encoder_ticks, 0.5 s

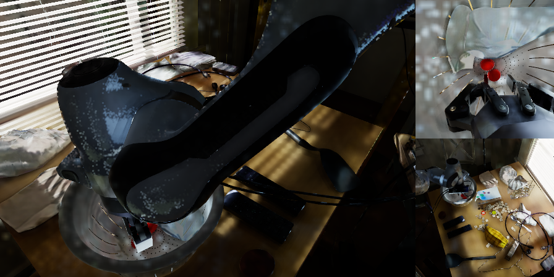R joints 27 51 -11 -83 11 134 -30, 677 233 43, 0 -1 -100, -70 71 0, 48. Camera 477 476 529, 19 -74 -65, -97 -26 1
2361,2629,1926,1099,2169,3569,1705,48

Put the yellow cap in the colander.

2366,2560,1917,1077,2159,3521,1706,48
